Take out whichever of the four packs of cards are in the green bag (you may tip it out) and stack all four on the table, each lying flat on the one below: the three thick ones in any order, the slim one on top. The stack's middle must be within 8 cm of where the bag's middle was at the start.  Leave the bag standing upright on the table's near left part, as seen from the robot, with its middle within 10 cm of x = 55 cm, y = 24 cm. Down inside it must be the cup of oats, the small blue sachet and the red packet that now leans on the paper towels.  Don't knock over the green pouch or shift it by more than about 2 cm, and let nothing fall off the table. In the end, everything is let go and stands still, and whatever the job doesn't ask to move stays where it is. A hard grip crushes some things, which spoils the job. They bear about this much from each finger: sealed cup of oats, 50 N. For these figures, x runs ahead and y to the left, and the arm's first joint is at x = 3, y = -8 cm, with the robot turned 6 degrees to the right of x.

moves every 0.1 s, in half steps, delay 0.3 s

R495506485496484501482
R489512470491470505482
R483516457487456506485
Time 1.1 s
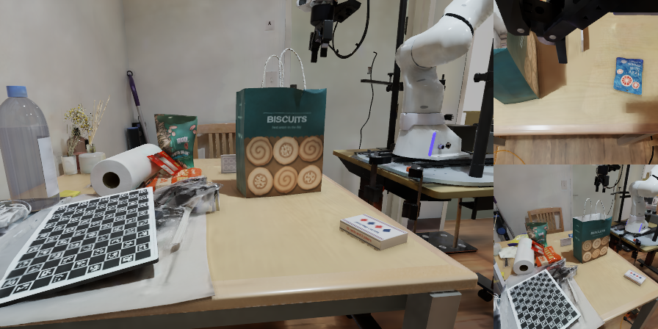C512 R561465491494600498507498400088e684387477

R479520452484452509495
R476522451482448510500
R476522451482448510500
R474522450482448510500
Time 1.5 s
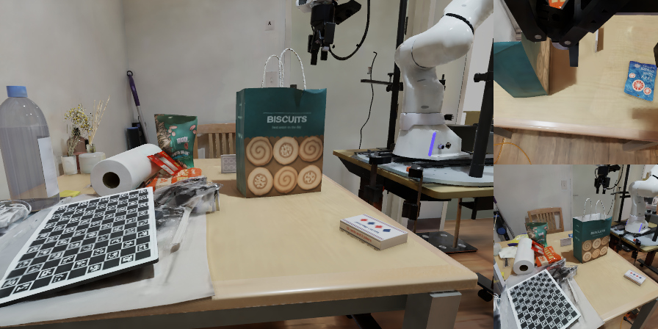C512 R560466488494600495518496402070e684387479

R474520450483448512500
R472520450485446511500
R474522450484446509500
R474522450484446509500
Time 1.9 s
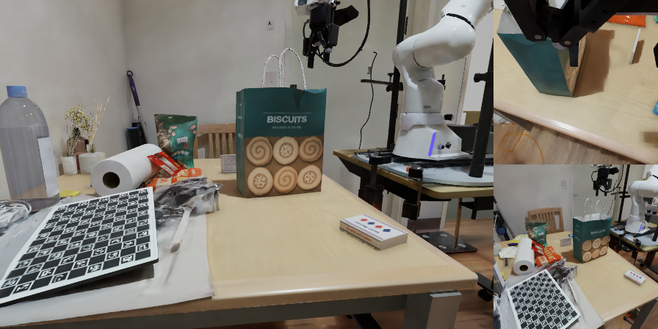C512 R558469480493599485545490411070e682387486

R472522450482448510500
R471520453482448510500
R471518453482448510500
R469516453484448509500
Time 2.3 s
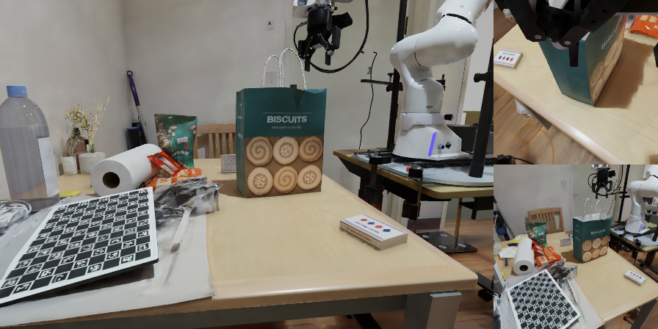C512 R556472472494597476567486427070e678386491

R467514454485448511500
R463514455485448511500
R463514455484448509500
R462514457484448509500
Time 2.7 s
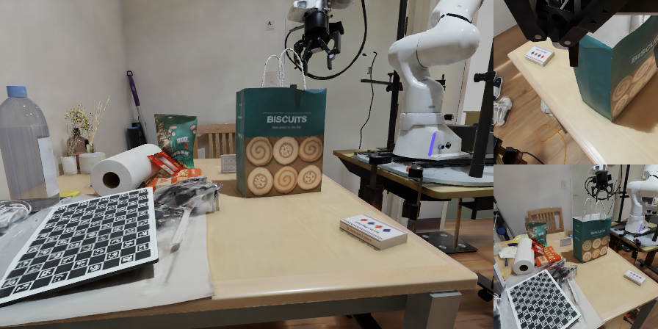C512 R554476465498594467584484449070e672385496

R462514457484448509500
R460514458487448510500
R459516456487448510500
R466510471490464507500
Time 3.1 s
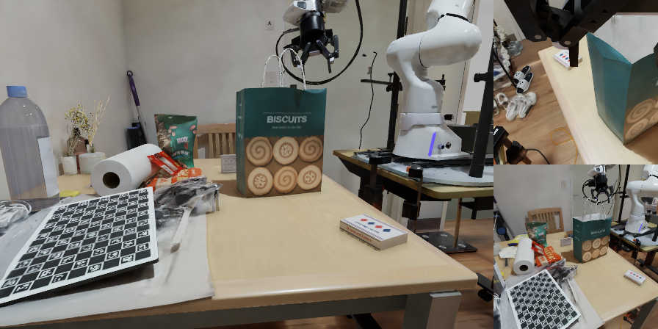C512 R552479457504592460595484474070e663383500

R467510475492466507500
R470508478492468507500
R472504477490468507500
R476502484493476504500
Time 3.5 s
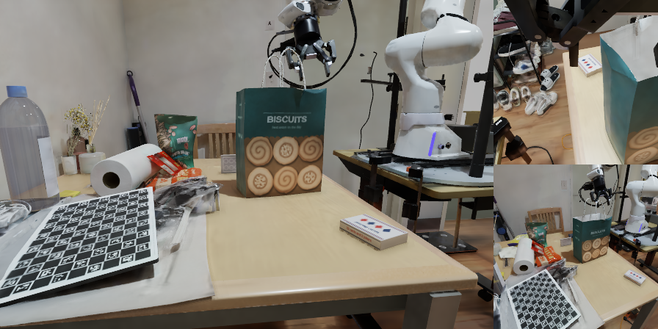C512 R549482451510589456599487497070e654381500

R477500486493478504500
R479500488494480502500
R481500485492478502500
R483500484492478502500
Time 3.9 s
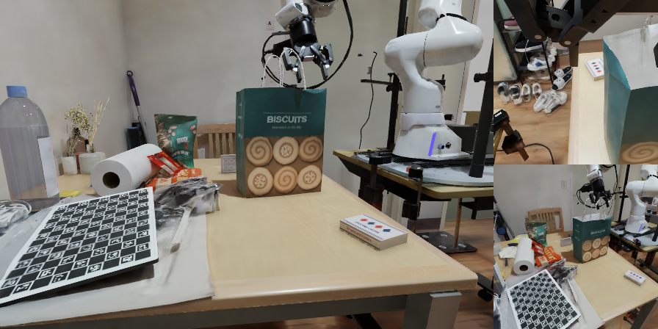C512 R547483447513588455599490511070e648380498

R483500484494478502500
R486498490494482500500
R487496493496488499500
R489494499497492499500
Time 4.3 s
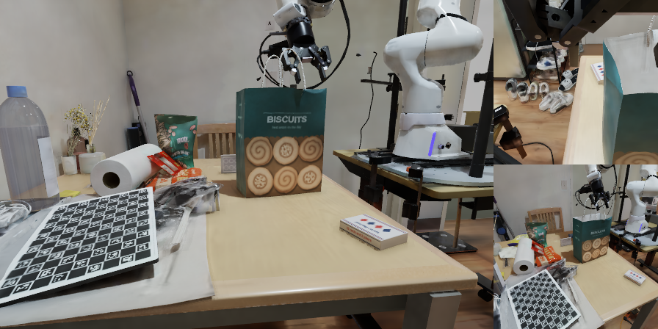C512 R546484445516587454598493519070e644379497

R490492501497494499500
R492490500
R492490500
R492492500
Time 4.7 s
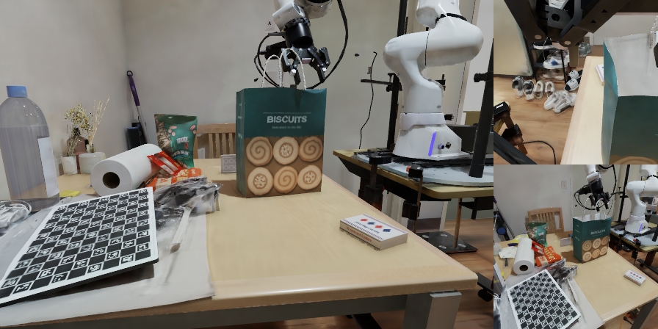C512 R545485444518587454597493525070e642379495

R494496500
hold
hold
hold
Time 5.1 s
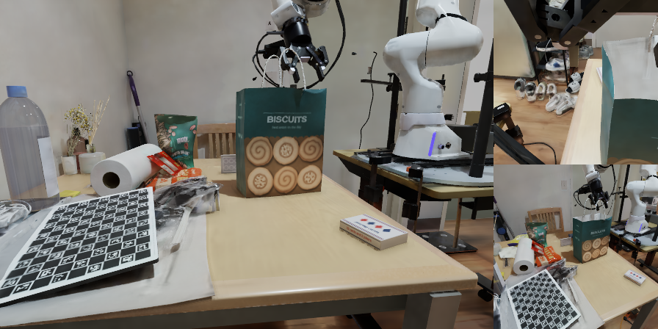C512 R544484444519586453596493526070e641379495

hold
hold
hold
R505518490498500501480
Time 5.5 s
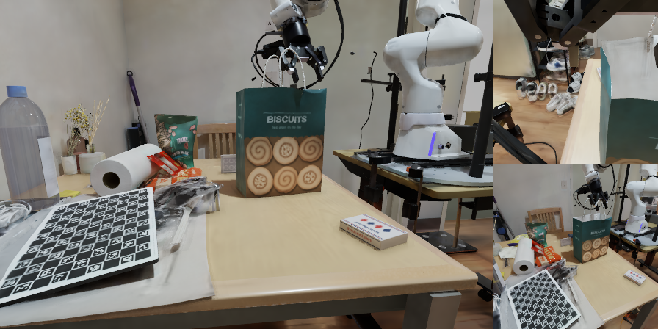C512 R544484444519586454596493527070e640379494

R510538478498500501480
R514556471500500500484
R513566469501502502493
R509562474
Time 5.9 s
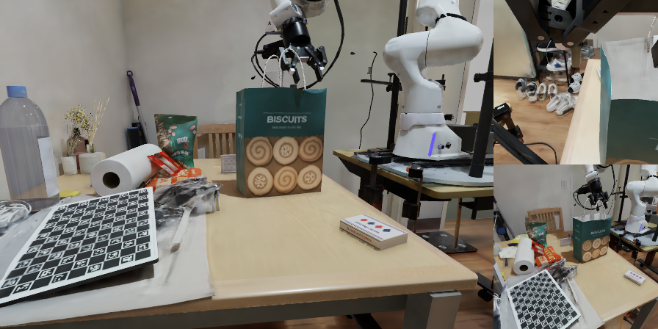C512 R544484443520586453596493527062e639379493

R507554481
R504544486
R503538489
R503532489
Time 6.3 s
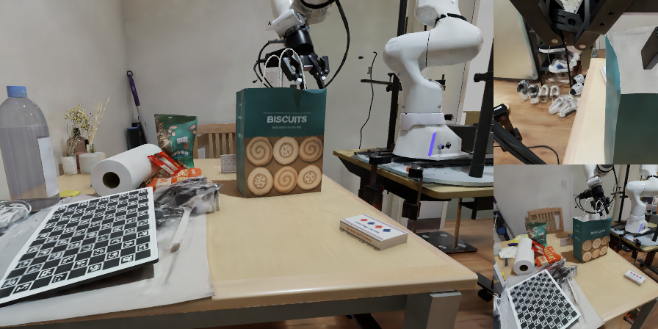C512 R546491438521585453596491528050e637378491

R503530491
R503528491
R504528492
R504530492
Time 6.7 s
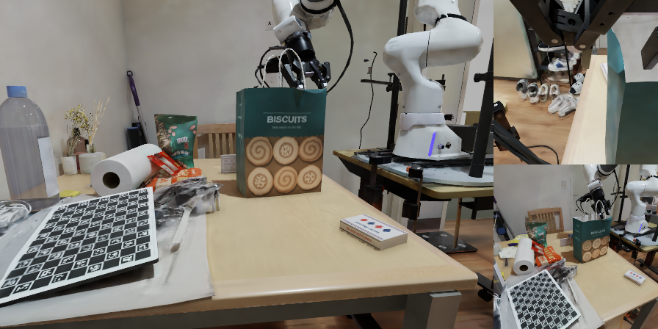C512 R547495437521586453596491528050e635378488

R503526495
R501520497
R502516499
R500514500
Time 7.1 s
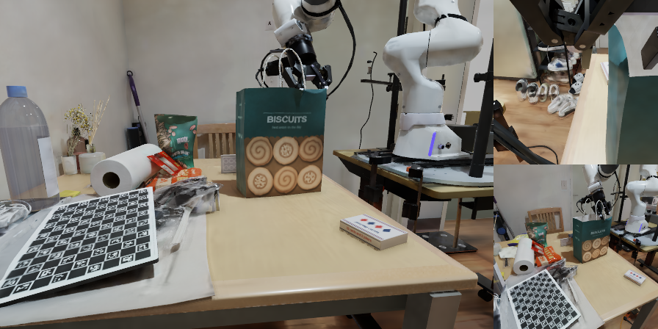C512 R547497435521585453596491528050e634378487

R500512500
R500512500
R502510499
R504506499
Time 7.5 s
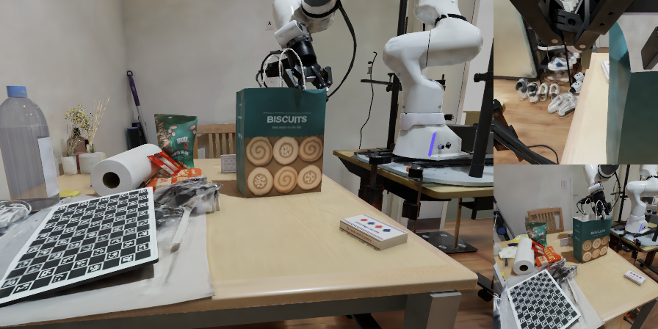C512 R547498435521586453596492527050e633378487

hold
R501498497
R501494497
R501494497
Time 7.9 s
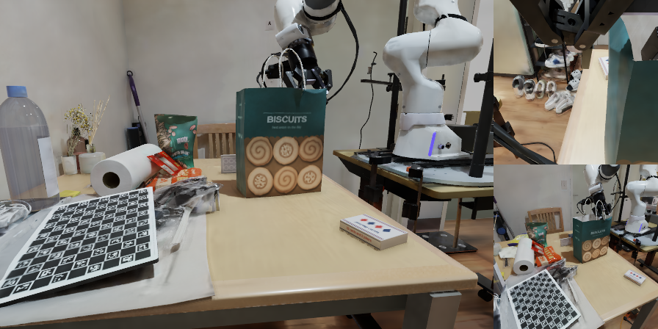C512 R547500435519586453596493527050e633378487

R501494497
R501496497
hold
hold
hold
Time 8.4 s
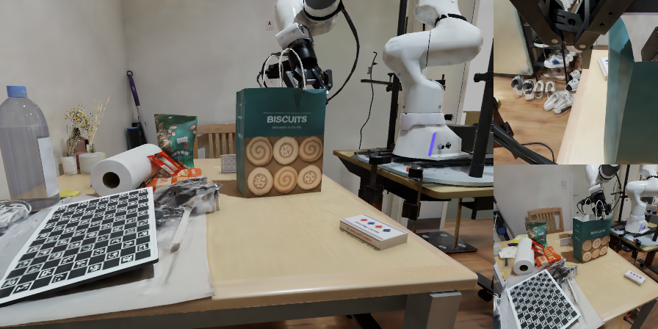C512 R547500435519586453596493527050e633378487

hold
hold
R501500502502500499460
R501500502502500499460
R501500502502500499460
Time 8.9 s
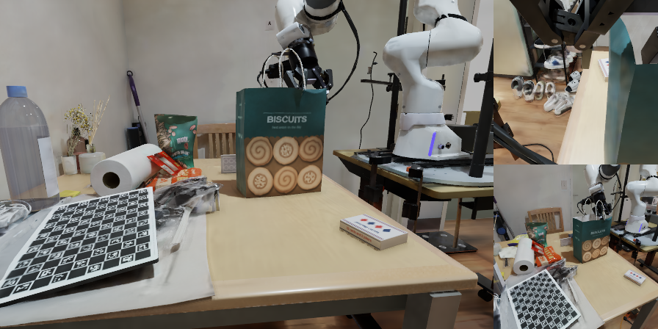C512 R548500435519586452596494527050e634378487

R501500502502500499463
R501500502502500499472
R501500502502500499482
R501500502502500499491
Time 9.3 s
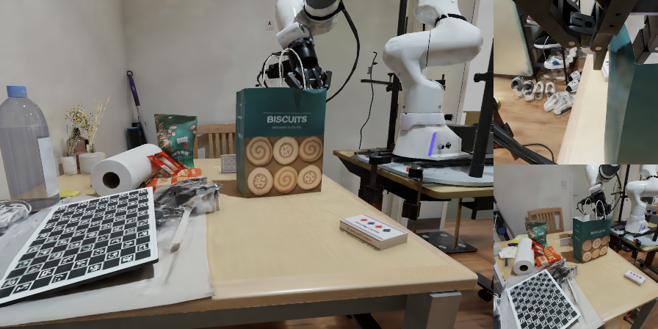C512 R548500435519586452596494527024e634378487

R501500502502500499495
R501500502502500499495
R501500502502500499495
hold
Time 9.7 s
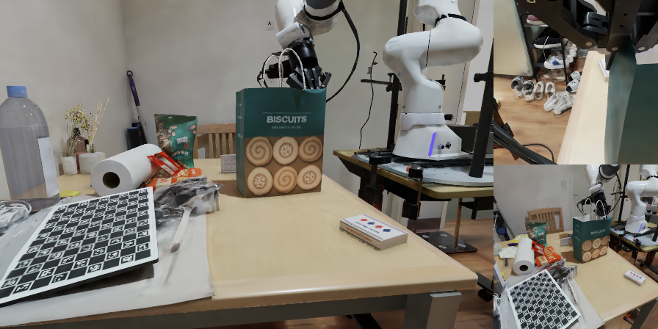C512 R548500435519586453596494527005e634378487

hold
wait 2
R496478501501506497495
R494456500501512496495
R485430498500528492495
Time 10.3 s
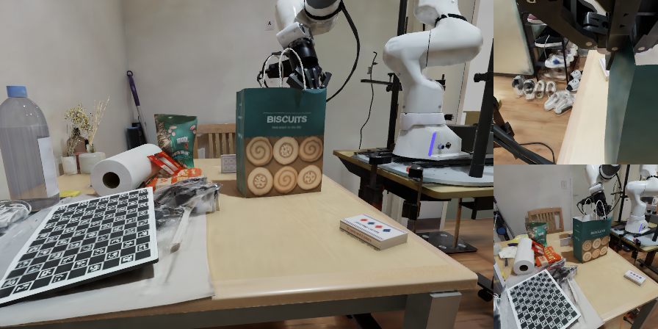C512 R548500435519586453596493527005e634378488

R476412497498540488495
R474412498494544481495
R475420495490544476495
R475430495489542472495
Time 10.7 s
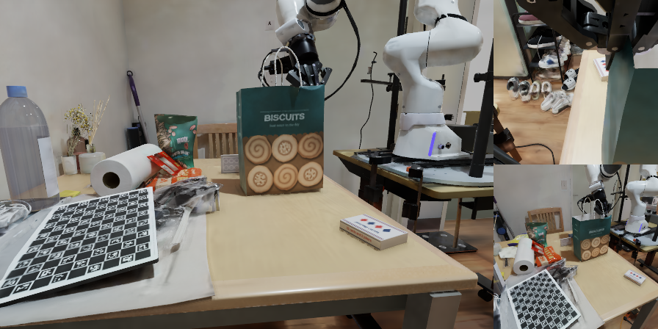C512 R547497435518587454597491521005e635378489

R474436489488544468495
R469436487486544469495
R464438486485544467495
R460440487487544466495
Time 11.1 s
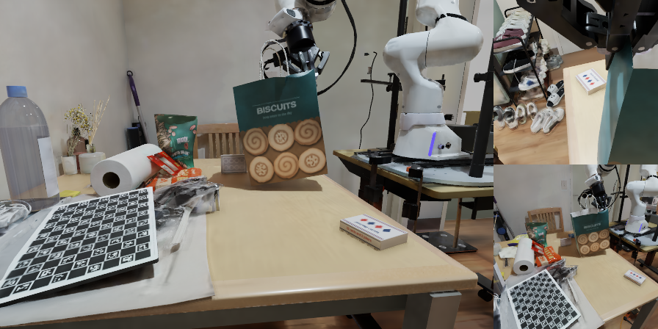C512 R544488435516585450598481498005e639378492

R458446488487544466495
R457452488485542467495
R457454488482542468495
R455460491478540469495
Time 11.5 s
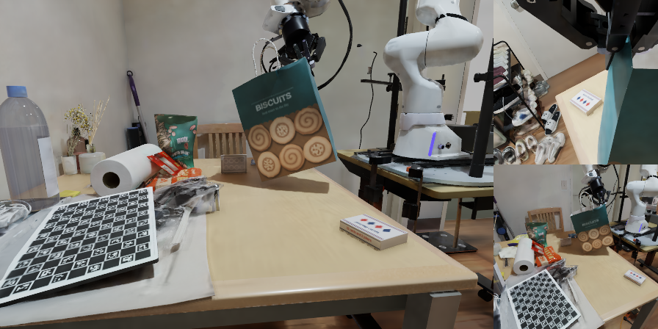C512 R541480434516579441589463474005e639378491

R455462491472540471495
R455464491470538472495
R457466490468538470495
R457468490466538471495
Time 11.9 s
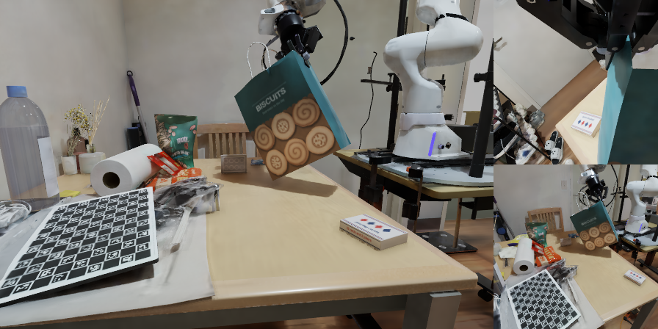C512 R537475432514572432574447459005e637378489

R455470491466538473495
R453474491466540473495
R455478491466540473495
R460484492466540473495
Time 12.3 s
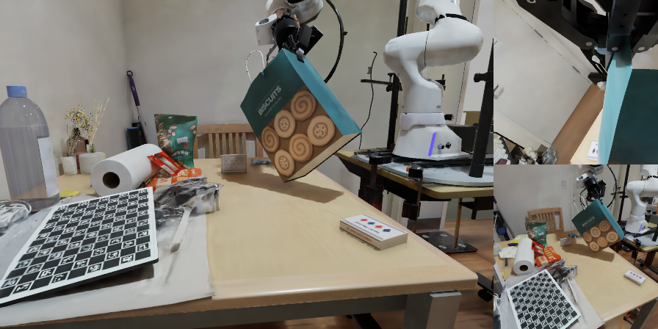C512 R534473431509562422558433454005e635378488

R464490492464540473495
R462498493459538477495
R460506492456536480495
R456520495453534485495
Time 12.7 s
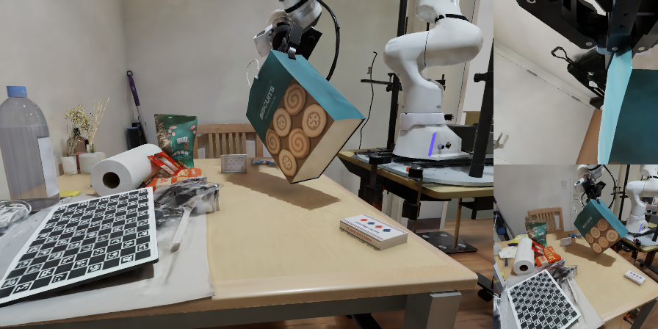C512 R528472430498549413536419454005e632378485

R452534494453534490495
R451548496452532494495
R448558500455534497495
R447560504458532499495
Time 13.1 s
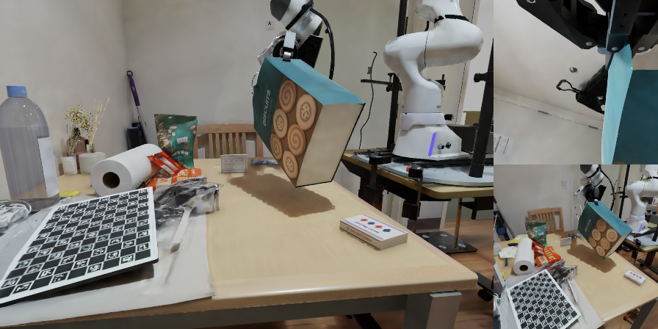C512 R525474429488534407518408464005e628378482

R450556507465530501495
R454544508470526503495
R463520509477518507495
R468506510480516508495
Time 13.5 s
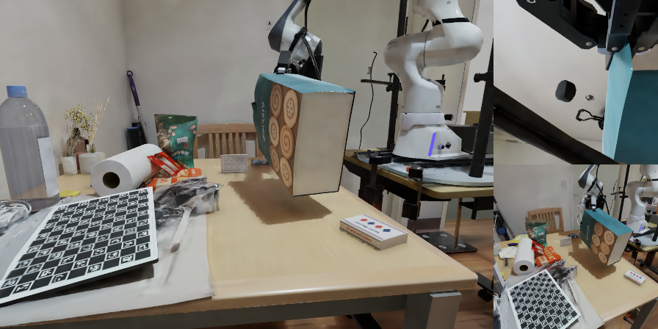C512 R521482427474513404506401485005e613382467

R468494510480514508495
R468490510480516510495
R469490510480514510495
R472492511482514510495
